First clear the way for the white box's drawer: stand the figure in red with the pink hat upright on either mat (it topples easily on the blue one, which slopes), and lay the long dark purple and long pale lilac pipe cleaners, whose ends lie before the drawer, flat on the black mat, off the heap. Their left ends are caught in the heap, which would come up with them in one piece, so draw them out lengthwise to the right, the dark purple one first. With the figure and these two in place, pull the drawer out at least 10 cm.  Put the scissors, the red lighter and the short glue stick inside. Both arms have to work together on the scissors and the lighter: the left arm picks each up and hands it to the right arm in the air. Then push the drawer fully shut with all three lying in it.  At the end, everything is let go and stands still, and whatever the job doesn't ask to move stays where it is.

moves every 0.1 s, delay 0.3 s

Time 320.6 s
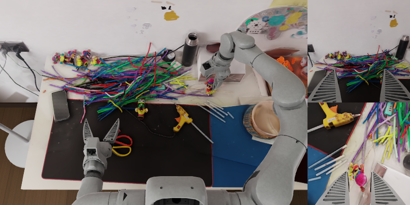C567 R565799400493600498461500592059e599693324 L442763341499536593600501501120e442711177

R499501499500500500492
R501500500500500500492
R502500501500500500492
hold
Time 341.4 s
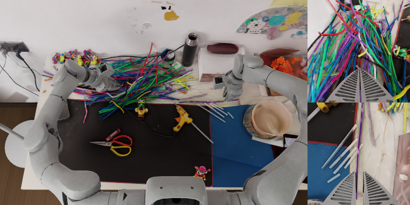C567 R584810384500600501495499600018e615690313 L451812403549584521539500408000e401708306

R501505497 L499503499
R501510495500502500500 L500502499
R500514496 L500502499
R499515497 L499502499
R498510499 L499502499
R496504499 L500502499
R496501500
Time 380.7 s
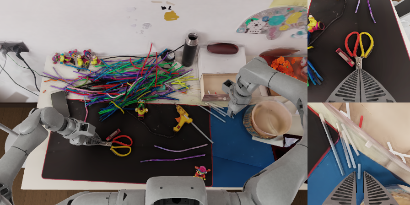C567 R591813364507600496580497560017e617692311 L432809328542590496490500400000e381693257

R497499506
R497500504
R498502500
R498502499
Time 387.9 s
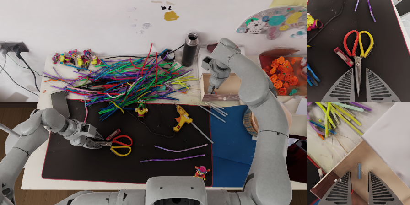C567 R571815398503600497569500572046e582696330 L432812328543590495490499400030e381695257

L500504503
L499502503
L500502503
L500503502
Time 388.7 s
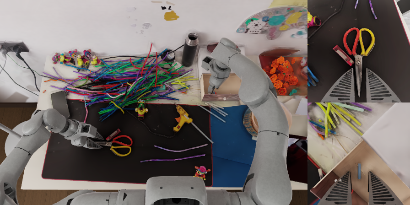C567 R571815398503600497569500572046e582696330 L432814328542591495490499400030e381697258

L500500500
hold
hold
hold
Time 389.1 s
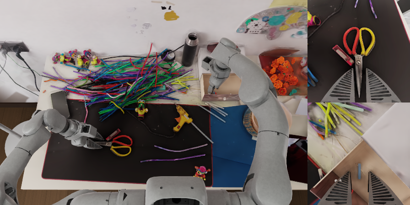C567 R571815398503600497569500572046e582696330 L432815328542591495490500400030e381697258

hold
hold
L500500501500500500470
L500500502500500500470
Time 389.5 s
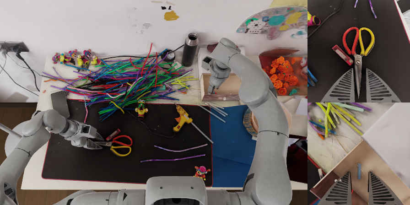C567 R571815398503600497569500572046e582696330 L432815328542591495490500400030e381697258

L500500501500500500487
L499500501500500500487
L499500500500500500487
R500487500 L500493501
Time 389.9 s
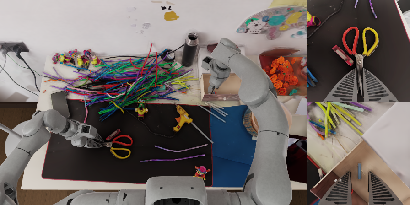C567 R571815398503600497569500572046e582696330 L432815328542590496490500400014e381697258

R500473500 L501487501
R501451502 L506471500
R501437503 L509459499
R496439498503497502500 L523457504498499500490
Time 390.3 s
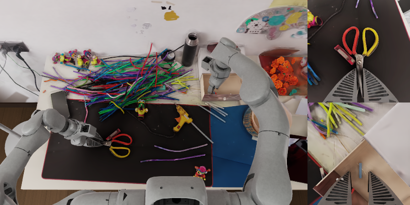C567 R571812397503600497569500573046e584694330 L431813329542591496490501400014e381696258

R489448491506493504500 L536460510498498499490
R481462483509488507500 L539469519499498500490
R476472479511484509500e554478468 L537482523501498500490
R468476473513480511500e557489460 L529486525502498501490e502497526
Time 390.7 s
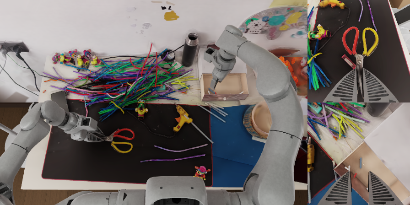C567 R570793396502600499566500575046e592679328 L437798331543590496492499400014e380692258

R466477469514478512500 L528481531504498500490e500520518
R461475465515476514500 L539478539505498500490
R461474463516475514500 L550479539504497499490
R457472462517474515500 L562474544504496497490
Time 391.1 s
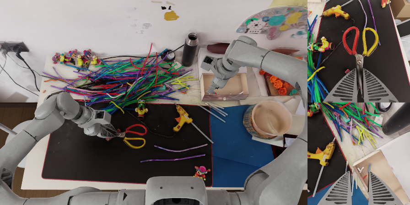C567 R560783386489599513546493589046e612670315 L451794335542590494495496400014e382688268

R455471460517474515500e535531433 L567476544503495497490
R453479463514478514500e522531448 L566477541503496498490e527516558
R453491465511483512500 L562477538503497498490e529503556
R462500478506491506500 L544479534503497498490
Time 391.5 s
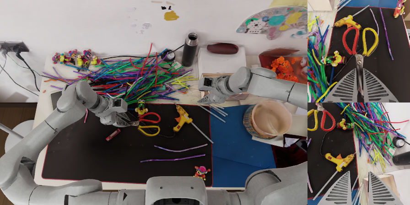C567 R545775371465590526512477597046e629673294 L469791347542591498501497400014e386702281

R472506488502498502500 L533484525502498499490
R486507493 L517492513
R495503496 L508494505e502494506
L502498501e498494501
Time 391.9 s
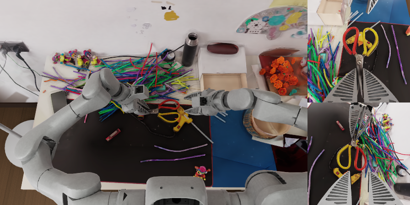C567 R529772360449581528497466594046e634680282 L489785359544590501506499400014e395707299

R499498501 L500498501
R499498501
R499498501
hold
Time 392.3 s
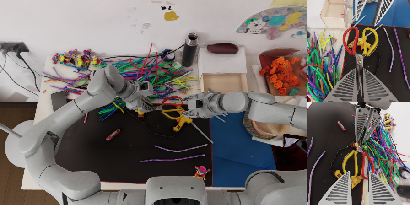C567 R527774359449582528497466594046e633680285 L492784361544590502506499400014e398706303

hold
hold
hold
hold
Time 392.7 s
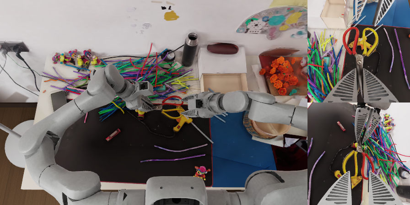C567 R526774359449582528497466594046e633680285 L492784362544590502506499400014e398706303

R494508503
R487516507499502500500
R485522506
R487524505
R489522504
R490519503
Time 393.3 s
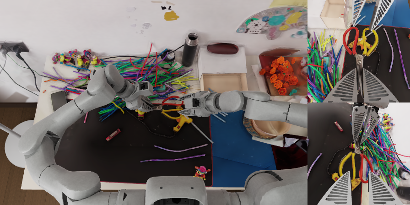C567 R523777361450581529499466594046e631679290 L492784361544590502506499400014e398706303

R494511501
R497504500
R499501500
hold
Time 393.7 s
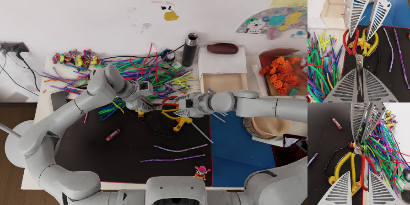C567 R519784363450582529499466594046e628680298 L492784361544590502506499400014e398706303

hold
R500500500500500500460
R500500500500500500460
R500500500500500500472
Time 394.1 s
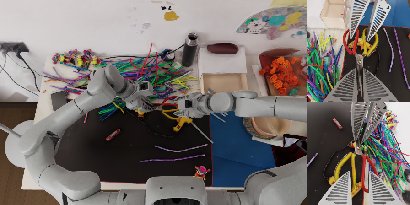C567 R519785363450582528499467594046e627680299 L492784361544590502506499400014e398706303

R500500500500500500482 L500500499500500500484
R500500500500500500482 L500500499500500500484
R500500500500500500482 L501500499500500499484
hold
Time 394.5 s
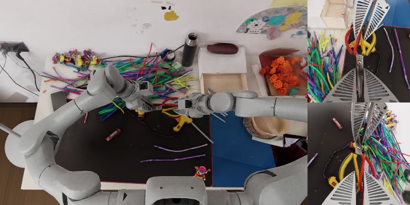C567 R519785363450582528499467594019e627680299 L492784362543590502506499400017e397706303

hold
hold
hold
L500500499500500500520
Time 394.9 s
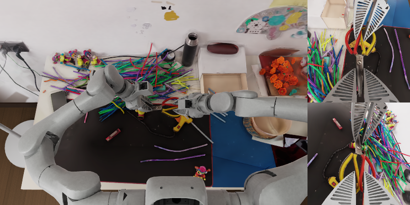C567 R519785363450582528499467594019e627680299 L492784362544590502506499400017e397706302

L500500499500500500520
L500500499500500500519
L499501501
L499500502
L499500502
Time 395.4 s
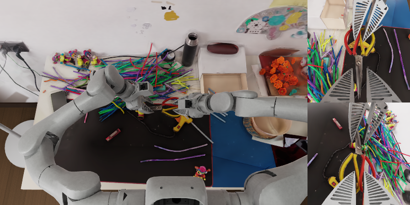C567 R519785363450582528499467594019e627680299 L492784361544590502506499400034e397706302

L499500502
L493489502
L487478501
R511498504 L476483494500495499500
R522495508 L467494487501491498500e473481463
R541491516 L460513477500487498500e469482448
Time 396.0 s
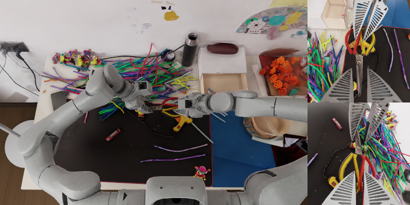C567 R519785363450582528499467594019e627680298 L491781361544590502506500400036e396704300

R551487521 L454518476500486499500
R560487526499505499490 L458525471498487499500
R563488527497507498490 L464527469498489499500
R564493526494510496490 L467528469497490499500e491496448
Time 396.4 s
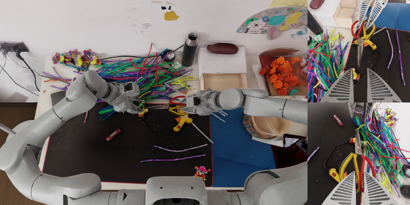C567 R529783366450582527497468595019e631680291 L479776359547587512520503402036e387698287

R565496525493512495490 L468530466496490498500e495516448
R565498524491514494490 L465533461496487496500e497531435
R565498526491515493490 L459535457496484495500e501535423
R564498525490515493490 L450539451496481494500e507534411
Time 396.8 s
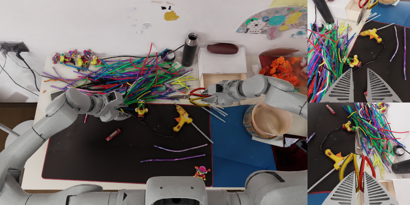C567 R554781374456586526506474596019e633681284 L464780355546586523536506407036e381693265

R564499524490515493490 L449542449496480493500
R559501521491513493490 L469546460497485495500
R553502518491512494490e489501523 L487547474498491497500
R539501513493509496490e491504519 L497538488499496498500
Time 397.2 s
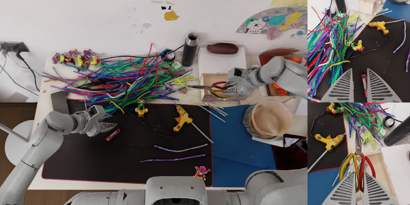C567 R579780384468593521524486596019e632678289 L446789345545583534555504417036e382704240

R530506506495507497490 L501529495
R516504502497503498490 L501515500
R505500502 L500503502
L499499502
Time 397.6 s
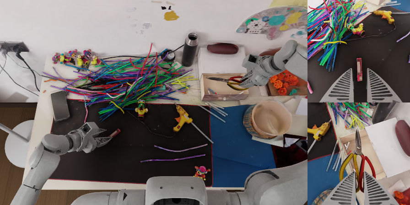C567 R598780390477596515537494593019e628677296 L441805335544582536564500423036e386710226

hold
hold
hold
hold
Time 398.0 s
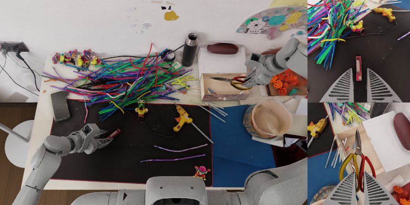C567 R600781391479597514539495592019e627677299 L441807335544582537564499423036e387711226

hold
R496508504499502496490 L500509501501498500500
R492517508499503493490 L501517501501497500500
R489524509498504490490 L501519499
R488526508497504489490 L500515501500498500500
R490526509498504492490 L499508501
R492527509499503495490 L499502500
R498527507501501501490 L499501499
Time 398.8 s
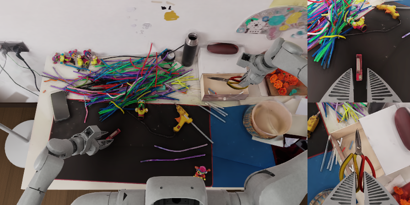C567 R597787394489598513543493590019e623677305 L441813336543582539566500425036e387713225

R500525506503499506490
R504524506505499509490
R506523506505499510490
R507524506505499511490e510527485
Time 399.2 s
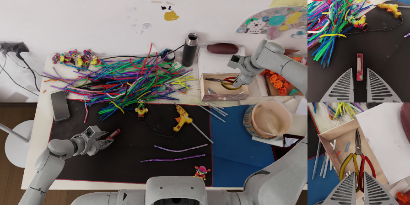C567 R594796398492599514544491589019e617682311 L441814336543581539567501426036e388714225

R507524505505499511490e507529486
R507526500504499509490
R507524499503499508490
R504513500502500505490
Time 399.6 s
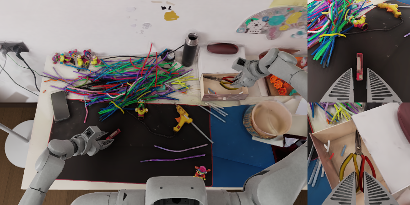C567 R594804403476595521544491589019e621690306 L441814336543581539567500426036e388714225

R503507498
hold
hold
hold
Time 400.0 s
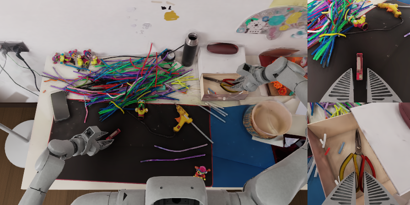C567 R595811403468592524543491590019e621697304 L441814336543582539567500426036e388714225

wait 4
R500500500500500500519 L501500500500500500465
R500500500500500500519 L500500500500500500465
R500500500500500500517 L500500500500500500484
L500500500500500500487
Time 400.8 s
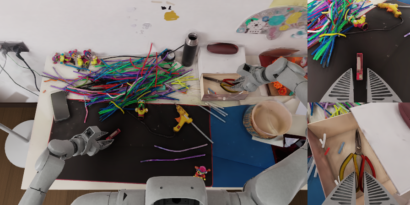C567 R596811403468591525544491589019e622698304 L441814336543582539567500426027e388714225

L500500500500500500487
L500500500500500500487
hold
R500487500 L501495501
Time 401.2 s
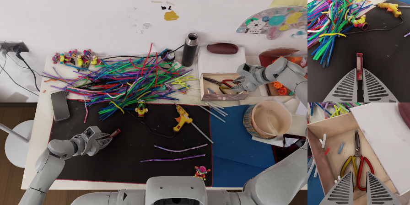C567 R596811403468591525544491589035e622697303 L441814336543582539567500426014e388714225

R500474500 L501491501
R502453500 L504479502
R504441499 L507470501
R495444493500498499500 L514461502499503499490
R485455486500496500500 L520456503499504500490
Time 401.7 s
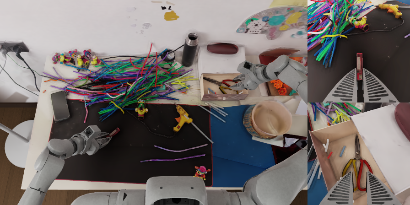C567 R594804403467591525544492590035e623694302 L441812337542582540567501426014e388713225

R469470471499492501500e511493482 L534461507500509500490
R458481462498490502500e511499481 L547470508500514500490
R451488455498489503500 L554478510500518500490
R450488454498489503500 L556482513501519500490
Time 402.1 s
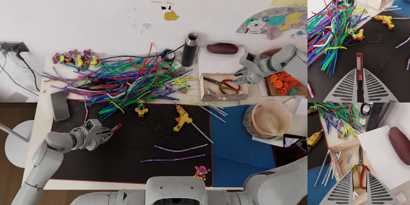C567 R589785398465591523539492592035e627686297 L446797338544582537565500424014e386710229

R449485456499489503500 L550484515502518501490
R450487456498489502500 L543483519503516501490
R450488455498489502500 L538482520504514501490
R449488455498488503500 L534480522505512501490
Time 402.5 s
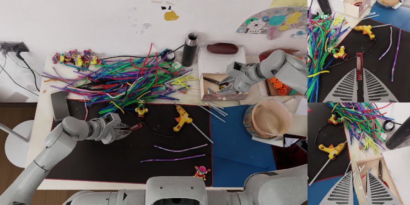C567 R568778381458590515525496597035e631685291 L469791338553582523545497411014e382708248

R449488455498488503500 L536480521504512500490
R448488456498489502500 L538480520503513500490e514512550
R449494461499491502500e495503512 L540479522504513499490
R451501467500492501500e492505516 L543479520504513499490
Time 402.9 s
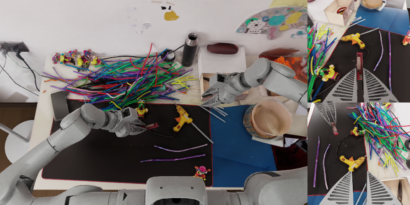C567 R547773364453588505509499600035e631684290 L486789340556582513526497403014e384706269

R464515472498496500500 L534483516503510499490
R475516482 L525484514502507499490
R488510492 L512491508501504499490
R497504496 L505494505
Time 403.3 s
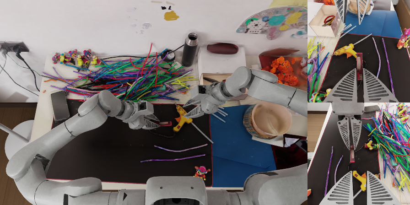C567 R527771350450586500498499600035e630684294 L501785344557582504508499400014e390711287

L500498501
hold
hold
R495512501
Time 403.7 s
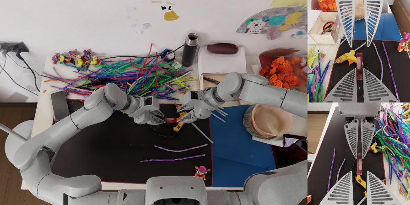C567 R522774347450586499497500600035e628685297 L506783347558581502503500400014e393711293

R488524501
R486527500
R487525497
R493516496
R497508496
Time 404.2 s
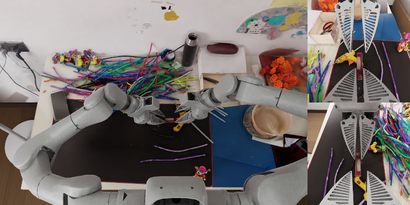C567 R520779348450587499497499600035e626686300 L506783347558581502503500400014e393711293

R500503498
R501502499
R501502499
R501502499
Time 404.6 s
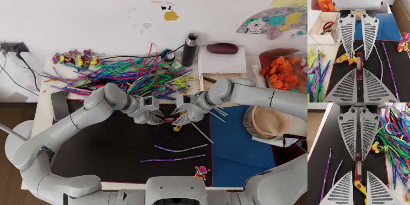C567 R517784348450587499497500600035e624688302 L505782347558581502503500400014e393711293

R501502499
hold
hold
hold
R500500499500500500464
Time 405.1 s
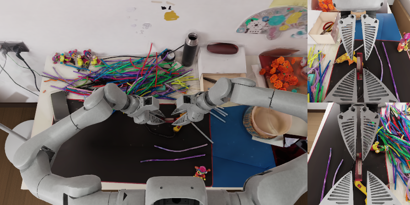C567 R517784347450587498497500600035e624688302 L505782347558581502503500400014e393711293

R500500500500500500464
R500500500500500500483
R500500500500500500484
R500500500500500500484
R500500500500500500484
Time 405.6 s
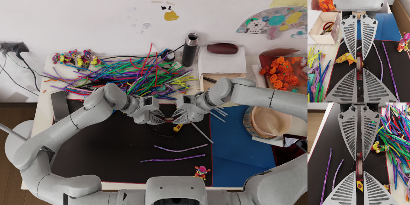C567 R517784347450587498497500600017e624688302 L505782347558581502503500400014e393711293

hold
hold
hold
hold
L501500500500500500523
L501500500500500500523
L500500500500500500520
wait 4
